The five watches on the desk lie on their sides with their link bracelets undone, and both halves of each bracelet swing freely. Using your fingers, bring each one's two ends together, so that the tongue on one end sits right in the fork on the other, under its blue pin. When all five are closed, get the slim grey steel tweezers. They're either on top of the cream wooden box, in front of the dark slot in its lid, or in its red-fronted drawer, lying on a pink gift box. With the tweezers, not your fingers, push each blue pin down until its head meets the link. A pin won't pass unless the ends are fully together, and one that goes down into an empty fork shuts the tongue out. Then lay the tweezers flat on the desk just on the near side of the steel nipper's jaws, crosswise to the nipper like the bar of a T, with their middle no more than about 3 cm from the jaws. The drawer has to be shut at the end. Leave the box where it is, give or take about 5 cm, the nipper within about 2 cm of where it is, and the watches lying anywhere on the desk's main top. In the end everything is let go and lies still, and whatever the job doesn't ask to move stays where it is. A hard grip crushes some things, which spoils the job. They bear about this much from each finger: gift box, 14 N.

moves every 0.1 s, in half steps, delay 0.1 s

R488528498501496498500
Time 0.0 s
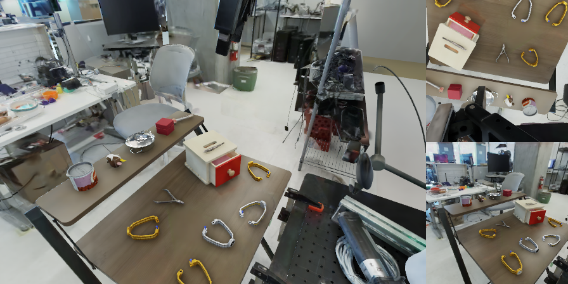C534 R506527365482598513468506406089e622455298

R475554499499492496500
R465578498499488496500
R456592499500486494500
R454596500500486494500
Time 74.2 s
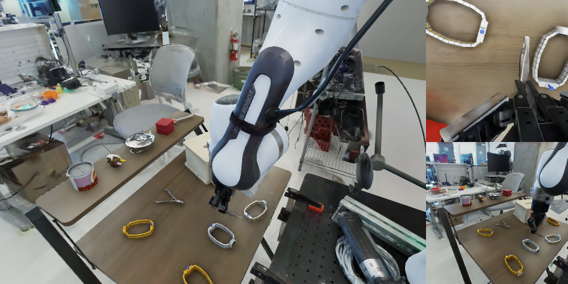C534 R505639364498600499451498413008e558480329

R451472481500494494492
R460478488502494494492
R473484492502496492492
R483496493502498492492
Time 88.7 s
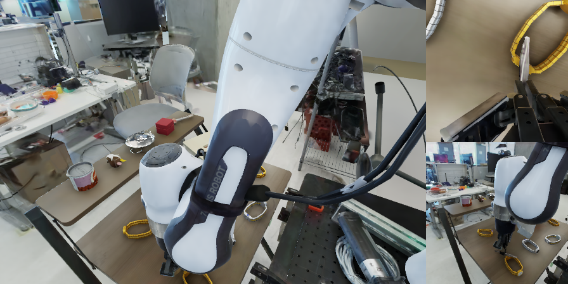C534 R476647327500600500483500401008e544490314

R464430548500494508492
R452428561500492513492
R445436569500492515492
R441446570500492515492
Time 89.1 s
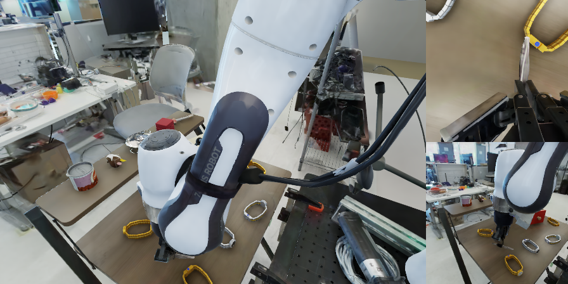C534 R471642334495600500485499401008e546489317

R437454568502490515492
R431460569501490517492
R427468567503490518492
R431474560504492516492
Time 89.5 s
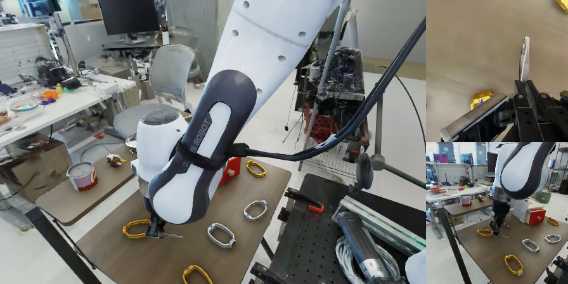C534 R461636346486599500489499401008e547490323

R437482556502492515492
R442486547502492513492
R447486542503492511492
R459488531501494509492
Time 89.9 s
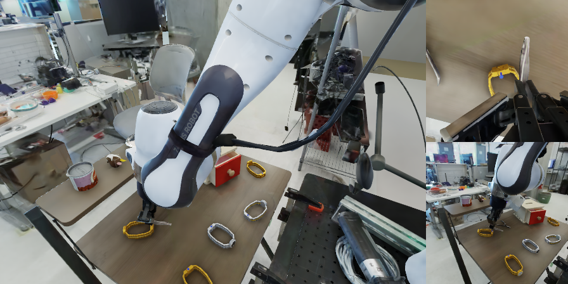C534 R454635353480598500491499400008e547493328

R466494523502494507492
R472498516502494507492
R474500515502496507492
R477502514502496507492
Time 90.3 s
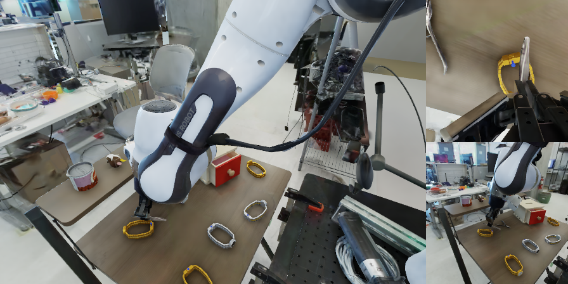C534 R450636357476597500493499400008e546496331

R480498511503496505492
R485500508503496503492
R488500505
R489500503
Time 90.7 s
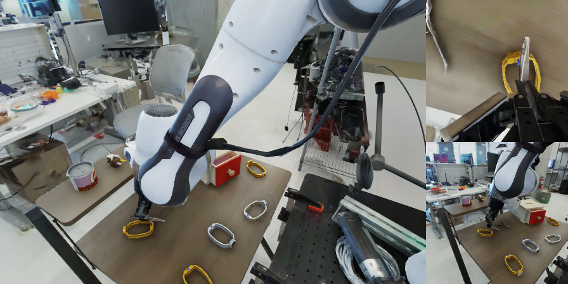C534 R449639358474597501493499400008e545499332

R491496501
R491490501
R491486501
R491484501
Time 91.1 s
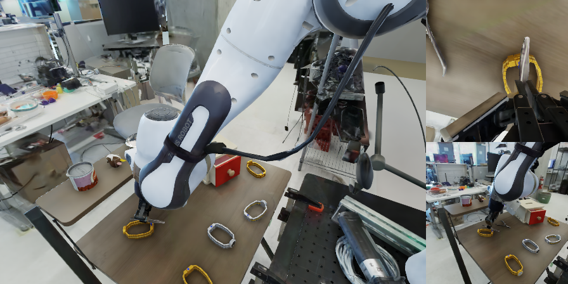C534 R449641358474597501493499400008e544500333

R491482501
R494484500
R498488499
R503490499
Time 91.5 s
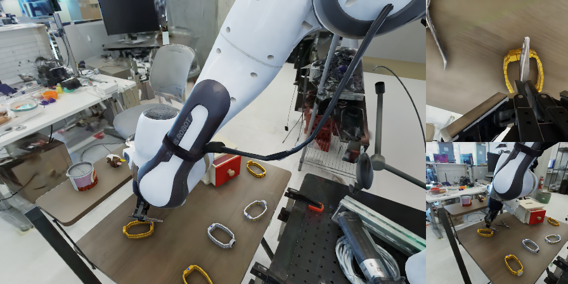C534 R447640358473596501495500400008e544500333

R505492497
R507494498
R506494500
R508496500
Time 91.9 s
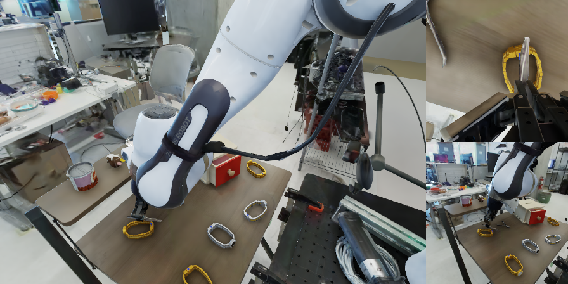C534 R446639358473596501495500400008e544500332

R510498501
R510500501
R510500501
R508500500
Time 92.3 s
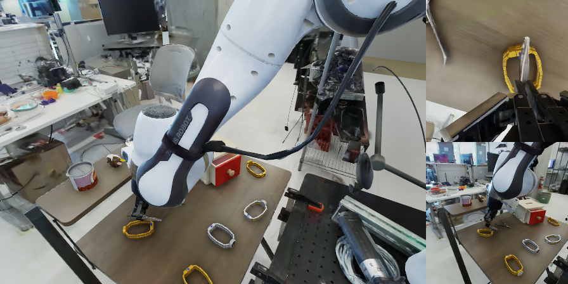C534 R447639358473596501495500400008e544500332

R504500499
hold
hold
hold
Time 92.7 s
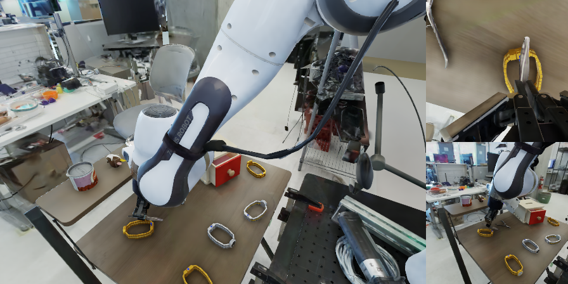C534 R448639358474597501495500400008e544499332

hold
R503508499
R504514499
R504520499
R502522501
R496524501
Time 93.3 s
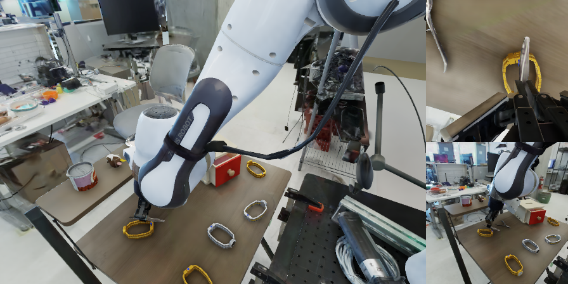C534 R449640358475597501495500400008e544499332

R491524501
R487528502
R484530504
R482530503
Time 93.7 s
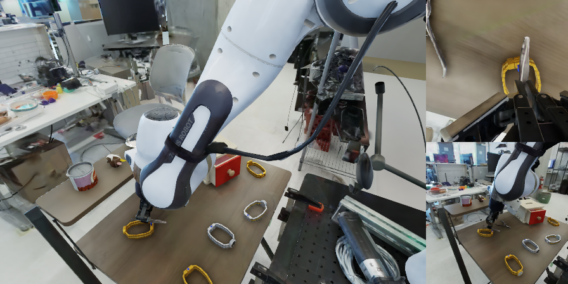C534 R450641357476597501495500400008e544500332

R479532506
R477532506
R475532507500500506492
R475526507502500507492
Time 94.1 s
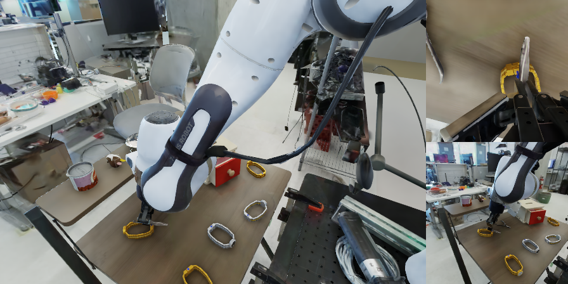C534 R451643357477597500495499400008e544501332

R474522509502500507492
R474518509502500507492
R474518509502500507492
R474518509502500507492
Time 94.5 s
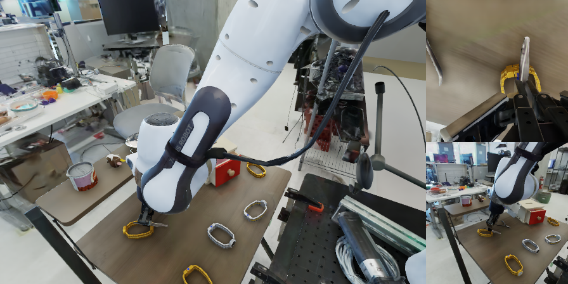C534 R451644357477597500495499400008e543502332

R477518506502500507492
R484514504
R489510501
R494504498
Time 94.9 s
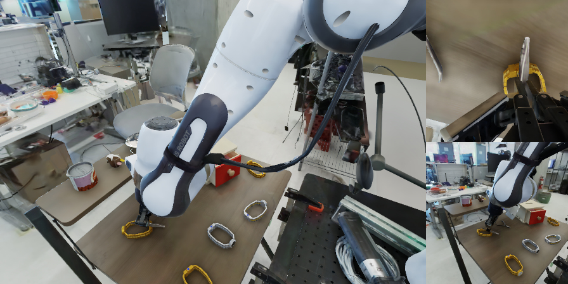C534 R448646358474596502495500400008e542504333

R501504496
R503504497
R504504495
R504504495
R504504495
R504504495
R504504495
R504504495
R503504497
R505504497
R505504497
R505504497
R512500495497500497492
R517496493497500495492
R522474496498496493492
R525452499499490491492
R537444507502476488492
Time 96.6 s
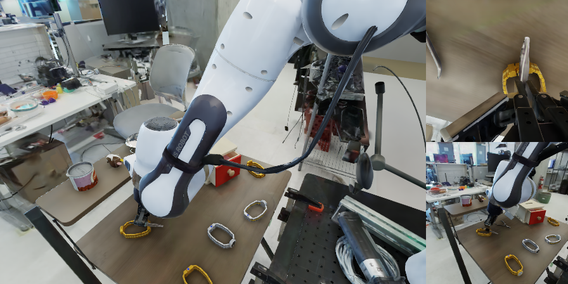C534 R447646358473596502496501400008e542505333

R549436517506462487492
R558438528509454486492
R565442533509450484492
R569450534507448483492
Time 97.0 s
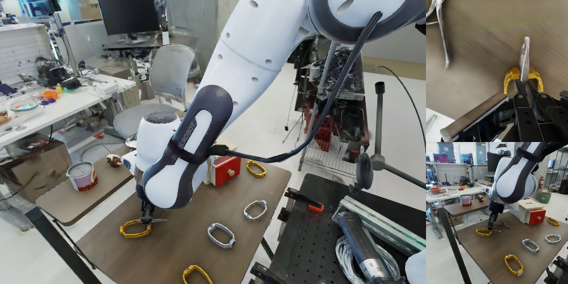C534 R451643360477597500515504401008e544502335

R568454531507448483492
R568456531507448485492
R566458531507448485492
R566458531507446485492
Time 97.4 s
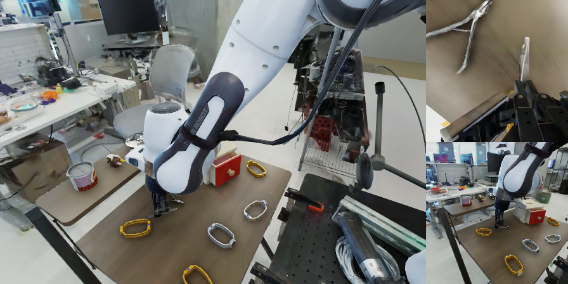C534 R459642365484599499544506411008e549499340

R568456531507446485492
R568456531507446485492
R567456533505446485492
R567460533505446485492
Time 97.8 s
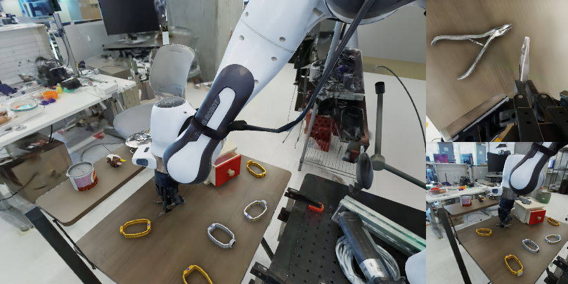C534 R466642369489599498568506427008e552498344

R563462532505450485492
R553464525504464489492
R545470518504468489492
R538476514501470490492
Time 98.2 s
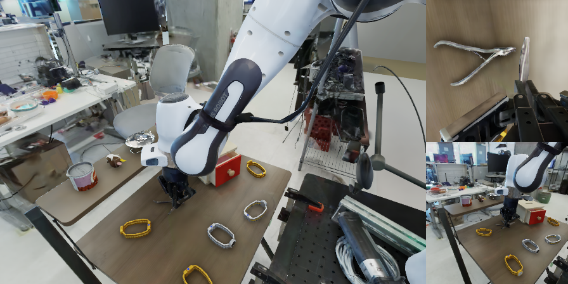C534 R471642373494600498583504444008e555497347

R534478513501472490492
R531482514501476490492
R525480514502484492492
R519486512502490494492
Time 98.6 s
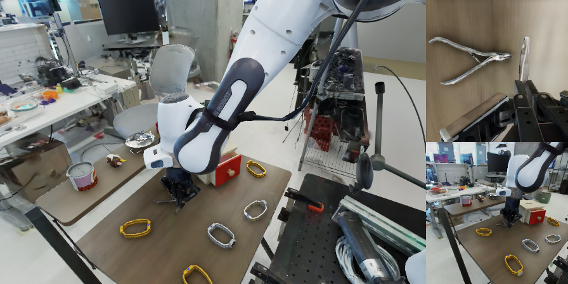C534 R474643373497600498590501455008e556497348

R515490511502494494492
R514494510501496496492
R511492512
R509486513
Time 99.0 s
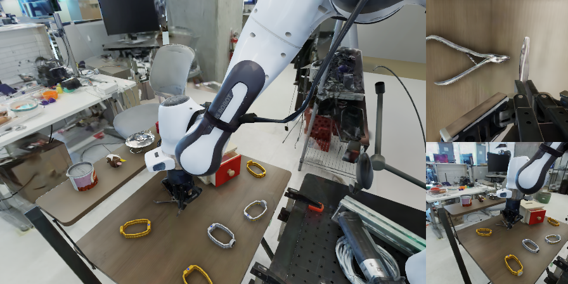C534 R475645373498600497591501458008e556498349

R505482516
R505478518
R503478518
R503478518
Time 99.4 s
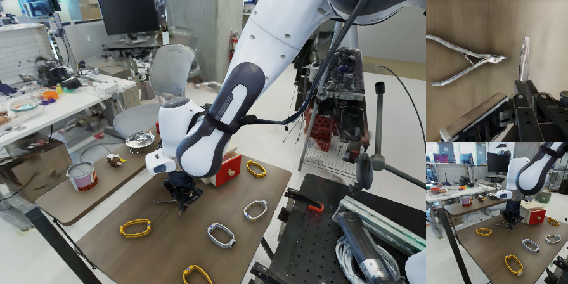C534 R476645372498600497591500459008e556498349

R504478516
R505480510
R508484502
R507488498
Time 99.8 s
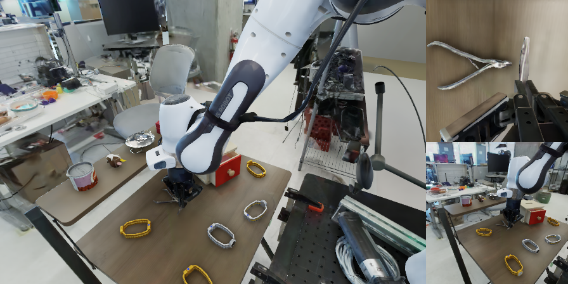C534 R475644375498600498591501458008e556498349

R506492495
R506498494
R506500495
R506502495
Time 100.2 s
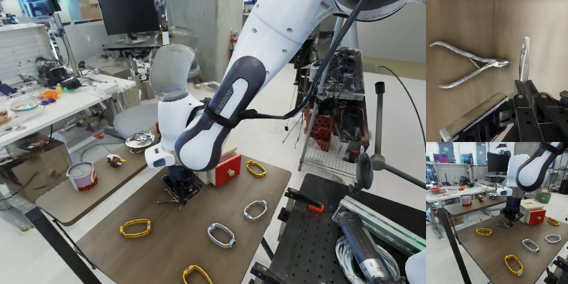C534 R475643375499600498591500458008e557497349

R505502497
hold
hold
hold
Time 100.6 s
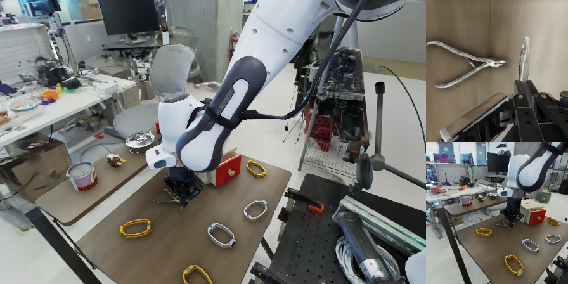C534 R476643374499600498591500458008e557497349

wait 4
R499512504
R498522506500498500492
R498522506
R496528505
R494534505
R494534505
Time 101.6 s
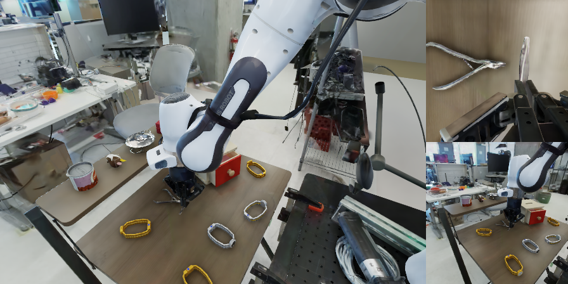C534 R477643374500600498591499458008e557497349

R492538506
R487538507
R485532508
R482530509
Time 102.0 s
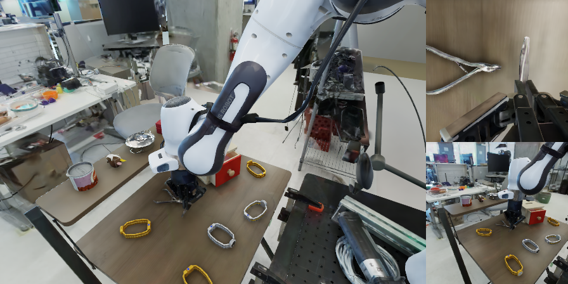C534 R479646374501600497591498459008e556498350

R480528511
R480528511
R478526510
R478526510
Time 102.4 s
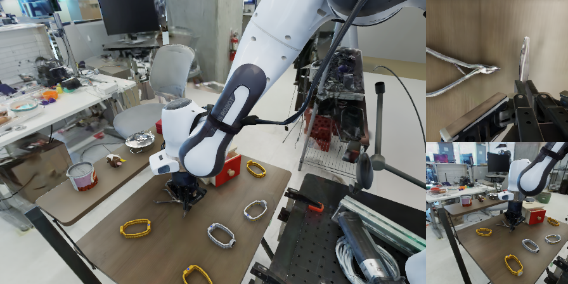C534 R479647374501600497591498459008e556499350

R478524510
R480522511
R480520511
R480520511
